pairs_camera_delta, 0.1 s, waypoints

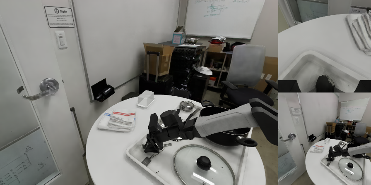R 39 275 686, -84 41 36, 17 -44 88, 32. Camera 579, 1 -89 -46

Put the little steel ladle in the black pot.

position x=-14 y=-41 z=-27 rotation rx=-0.4 ry=+0.2 rz=-0.5 grip=-32
